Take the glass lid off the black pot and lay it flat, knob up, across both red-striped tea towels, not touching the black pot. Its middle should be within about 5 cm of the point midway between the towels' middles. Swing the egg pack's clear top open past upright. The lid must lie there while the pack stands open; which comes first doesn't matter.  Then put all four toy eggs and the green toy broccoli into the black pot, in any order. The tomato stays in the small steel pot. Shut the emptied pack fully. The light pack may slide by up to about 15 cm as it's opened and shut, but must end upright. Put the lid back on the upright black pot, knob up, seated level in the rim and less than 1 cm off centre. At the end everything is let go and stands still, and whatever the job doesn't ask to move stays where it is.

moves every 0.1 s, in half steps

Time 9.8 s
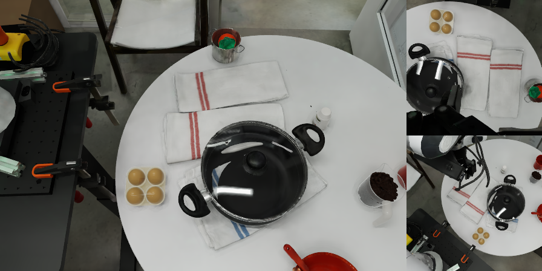C563 R472543354489599498480500598088e362470329

R499528489496500504500
R499556477489498509500
R498580466486498512500
R505592459482496514500
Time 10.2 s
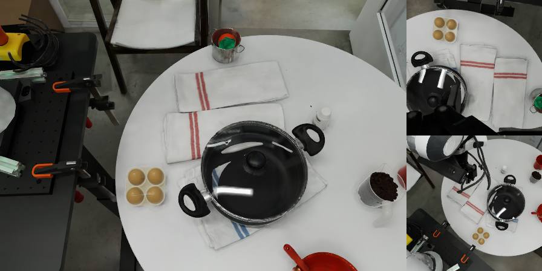C563 R471549352485599495480502598088e363470329

R508596456481496512500
R509594457481496512500
R509592457482498511500
R509592457481498509500
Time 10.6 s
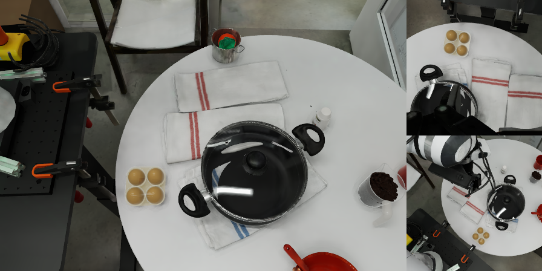C563 R470565346476596486477509597088e372468331

R509590457481498509500
R508592459479498511500
R508592459479498511500
R508592459479498511500
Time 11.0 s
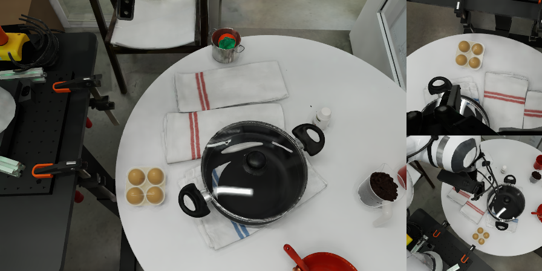C563 R470576341471593478474515596088e380467332

R509592460481498509500
R509592460481498509500
R509592460481498509500
R509594460479500511500
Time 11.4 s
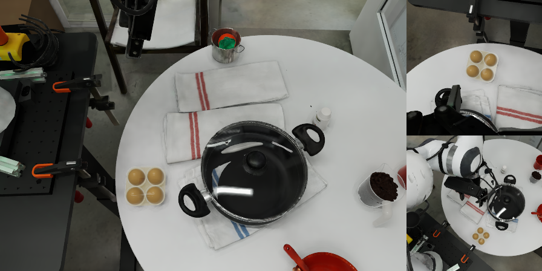C563 R470591334464588468471522593088e394468333

R509594460481500512500
R511594461482498511500
R514594461482498511500
R518594462482498511500
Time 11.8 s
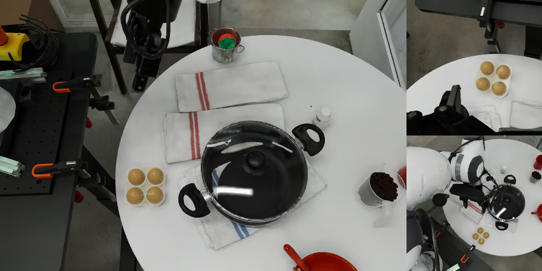C563 R468603329459582461468527591088e406470334

R518594462482500511500
R520596464482500511500
R519596461482500511500
R519598461482500511500
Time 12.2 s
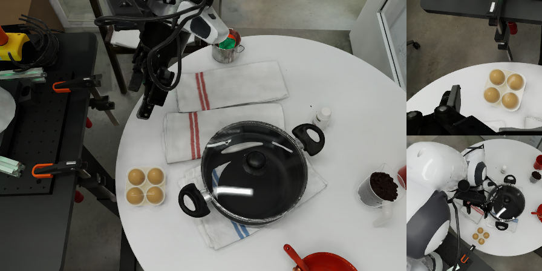C563 R468618323453575453464533587088e423477334

R518600462483500509500
R517602464483498509500
R514602467485498508500
R513602471485498505500
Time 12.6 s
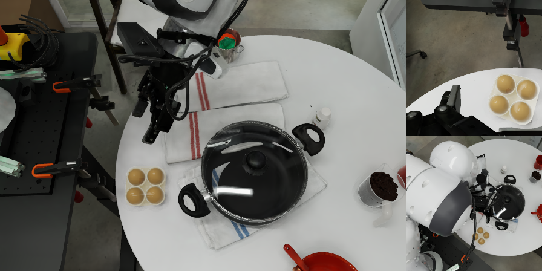C563 R467632317449568448461536585088e437486335

R512602475486498503500
R509602478486498503500
R506602481489498503500
R505604483490500502500
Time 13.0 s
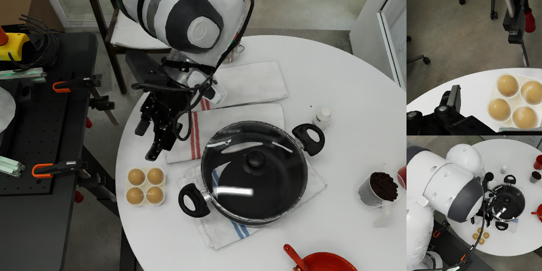C563 R466646315446563444459538583088e447497336

R504600484492500500500
R508576485494500497500
R509566490496498496500
R510554492496498496500
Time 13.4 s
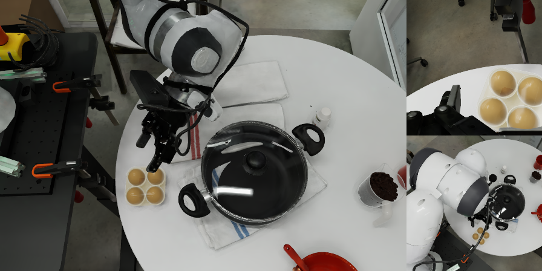C563 R464658314445561443459539582088e454507337

R508546494494498495500
R508542494495498493500
R508538494497498494500
R508532494497498494500
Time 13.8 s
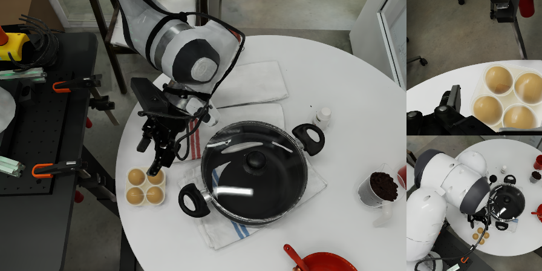C563 R463664314445561443458539582088e456511338

R511528494497498494500
R511526494497498494500
R511524494497500494500
R508524494497500494500
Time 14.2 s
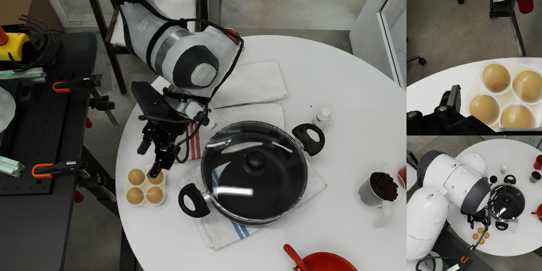C563 R463666313445561443458539582088e458513338

R511518494497498494500
R511514494497498494500
R513508495497498494500
R513506495497498494500
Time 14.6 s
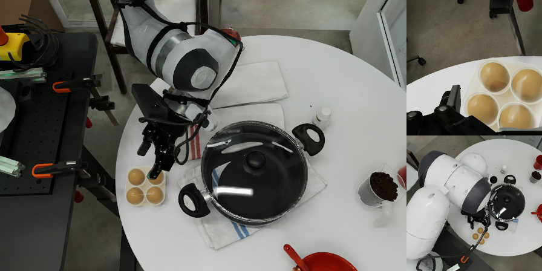C563 R462668313445561443458539582088e458515338

R513504495497498494500
R513504495497498494500
R510504495
R506504497
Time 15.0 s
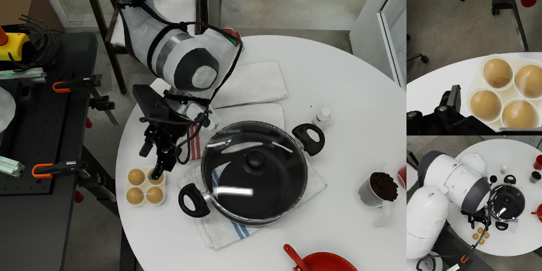C563 R464668313447561442459541581088e458515338

hold
hold
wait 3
R480512498
R462524498
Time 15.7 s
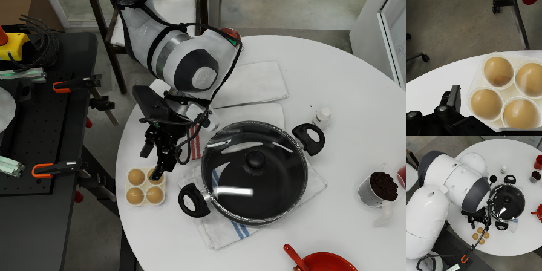C563 R463669313447562441459542581088e459516339

R443536497
R432540495
R447540493
R467538492
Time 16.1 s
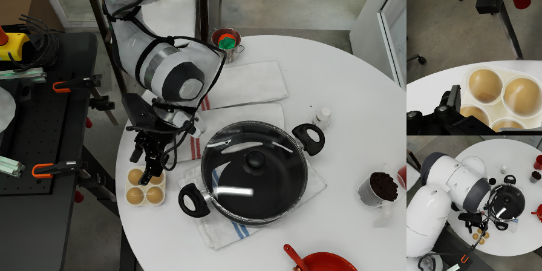C563 R456676312447561441459542581088e460519339

R485524487
R495514482
R506504473500490500500
R511500464500476500500
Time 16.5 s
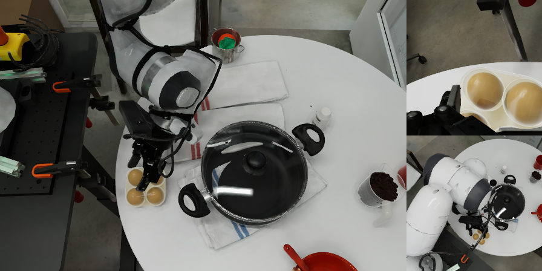C563 R455678308449561440456542580088e461522340

R512500460500466500500
R509498460501462501500
R508496461501460501500
R509494460501460501500
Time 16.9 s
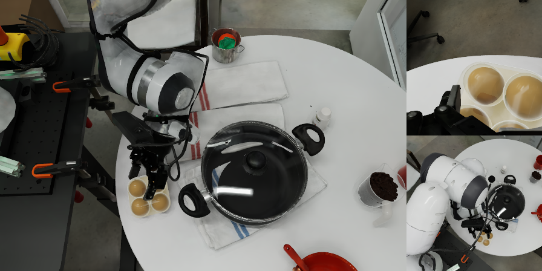C563 R458679303460561432443542571088e461522342

R504492471501472501500
R498492485501484501500
R490486505
R487480520
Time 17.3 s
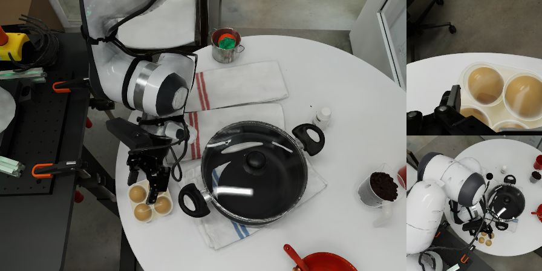C563 R459679299468561428435541564088e460521345

R485446519504504498500
R487414515507510498500
R489414506518522498500
R487426499530532497500
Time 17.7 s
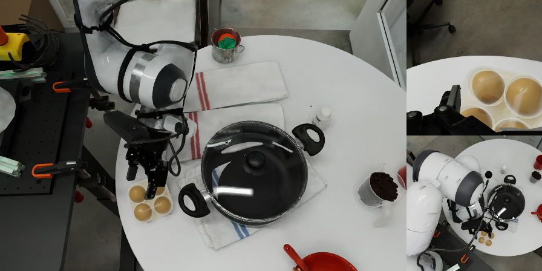C563 R460673301468564430438541567088e458516343

R486448495538538500500
R481466491541540500500
R481478494544540499500
R483484501544540499500
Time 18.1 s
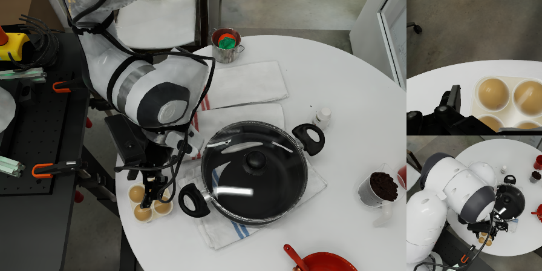C563 R459670298458575450453530583088e455508329

R485486505544540499500
R489488506542538498500
R492486506544538497500
R495486506542538495500
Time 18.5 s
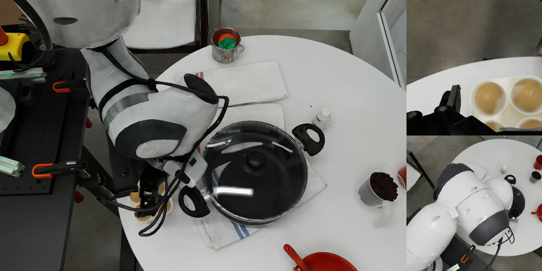C563 R458671296451583474472513595088e452506314

R496486504542538495500
R499486504544536494500
R503488503544536494500
R506488503542536492500
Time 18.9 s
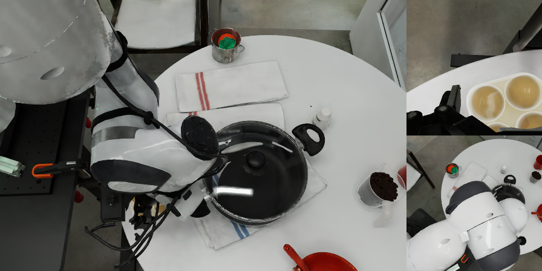C563 R457671295450587497489498599088e447505301

R507490501542536492500
R507492501542536495500
R506494503542536495500
R507496504544536497500
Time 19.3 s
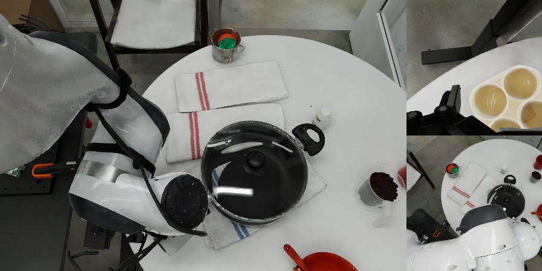C563 R458670293456587524510478597088e439506286

R509498505545536495500
R510498507546536494500
R513496509535526494500
R513494512525514496500
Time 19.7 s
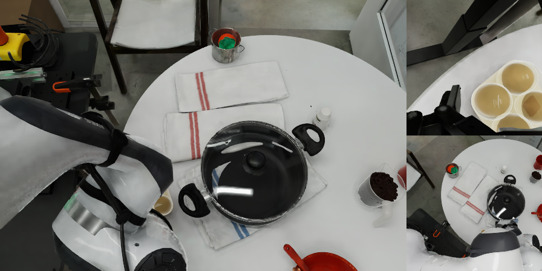C563 R457671291464582544525463589088e432510275

R514492518515506498500
R514488523513500498500
R514484523511500499500
R511484518510500498500
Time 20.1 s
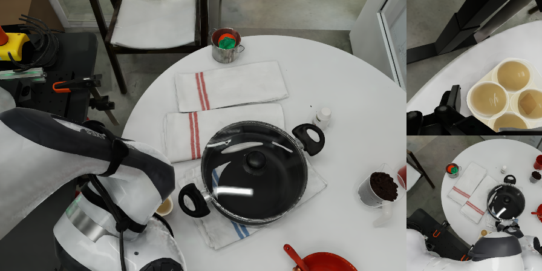C563 R458671292465581547526460588088e431512274

R508488510507500498500
R503492503
R497494500
R496496499
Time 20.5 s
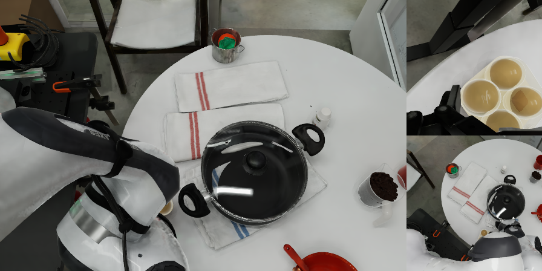C563 R459670293465580549526458587088e431511274

R499496499
hold
hold
hold
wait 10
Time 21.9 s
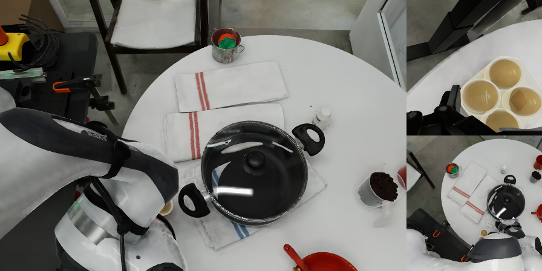C563 R459670293466580550526457587088e430511273

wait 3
R500530503
R502556507500498500500
R503570508
R507582507
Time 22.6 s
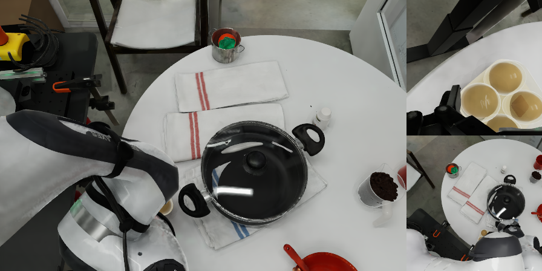C563 R458672295465579550526457587088e431513273

R511572502
R511558499
R513544498
R514534499
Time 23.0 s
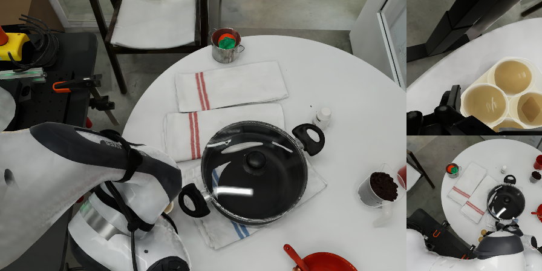C563 R459677297464579550526456586088e434518272

R513528498
R513526501
R508524500
R504522501
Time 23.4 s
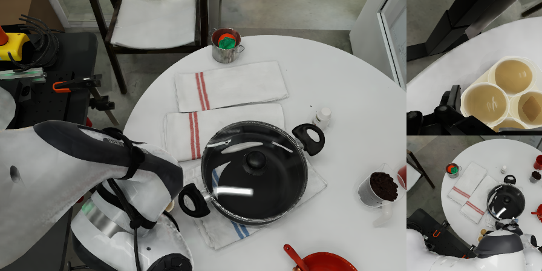C563 R459677297464579550525456586088e434518273

R502516504
R499510507
R499502510
R499494513
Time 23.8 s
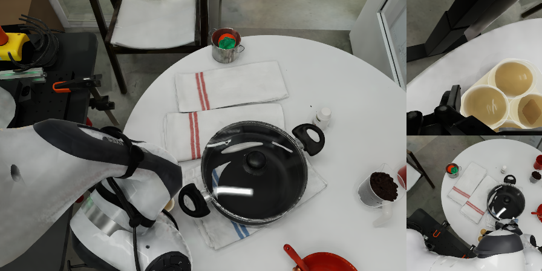C563 R459677298464579550525456586088e434518273

R502486513
R505480513
R508478512
R509476511
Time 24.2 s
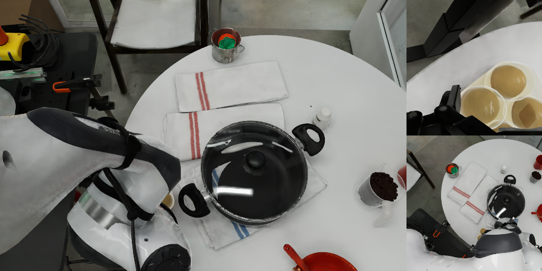C563 R459675300464579550524456587088e434515274

R509476511
R509478511
R507484507
R509490502
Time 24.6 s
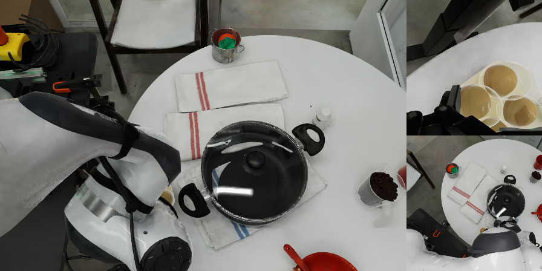C563 R459671301464579549524457587088e433512275

R507498490
R508504480
R506516478
R507524477
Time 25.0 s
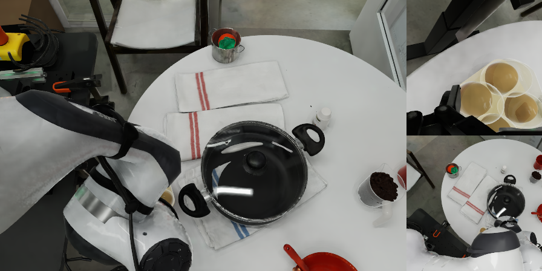C563 R460671300465580549524457587088e433511275

R506530478
R506530484
R504536490
R504538493
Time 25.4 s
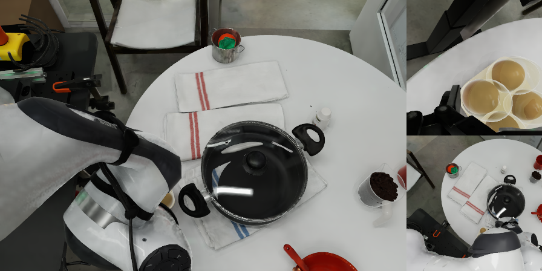C563 R460672298465580549525458587088e433512275

R505542494
R505544494
R507540493
R505536491
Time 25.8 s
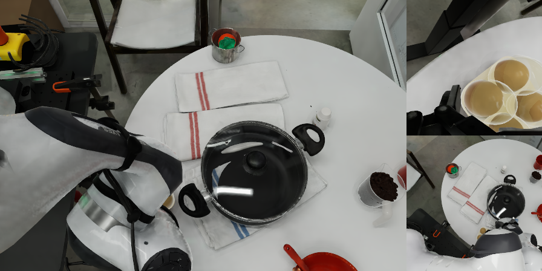C563 R460674298465579550526457587088e434515274

R505532491
R505528491
R505526491
R504524493
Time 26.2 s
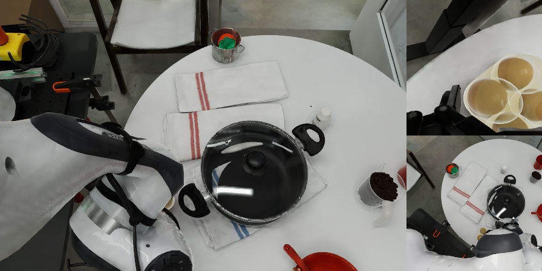C563 R460676298465579550527457586088e434516273

R503518494
R501512496
R501504496
R501500499
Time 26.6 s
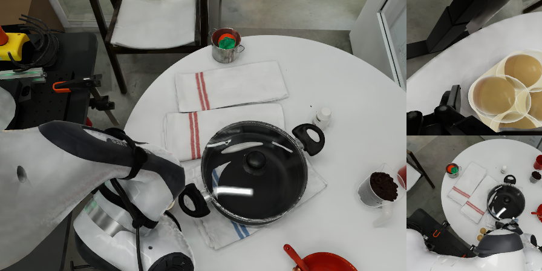C563 R461679297465580550525457587088e435519273

R501496499
R500496500
R499496501
R499496501
R499496501
R499496501
R499496501
R499496501
R499496501
R499496501
R499496501
R499496501
R499496501
R499496501
R500496500
hold
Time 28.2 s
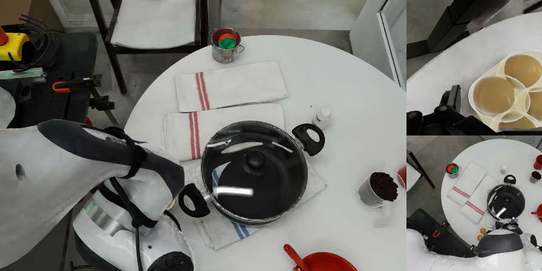C563 R461678297465580549525457587088e435518273

hold
hold
hold
R503494503503516508500
R506488503506530514500
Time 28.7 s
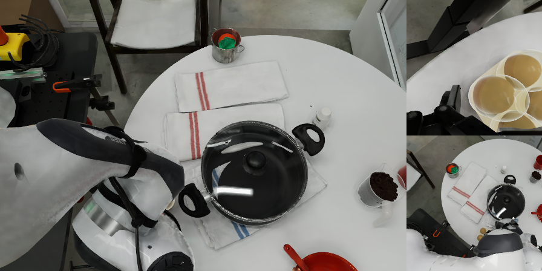C563 R461678297465580549526458587088e435518273

R506502505508530512500
R506518505508522510500
R507522507506514508500
R510524512507510507500
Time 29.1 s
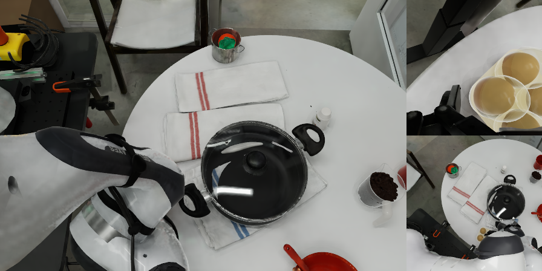C563 R460678297467578553535458584088e434518272

R512520516506508505500
R514516518506508505500
R517512520506508505500
R519512523504508504500
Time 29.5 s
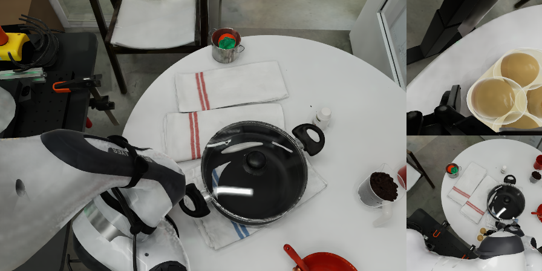C563 R461679298467578554536458583088e434520272

R517508520504508504500
R512506519504506504500
R508500518504506504500
R502496518504508504500
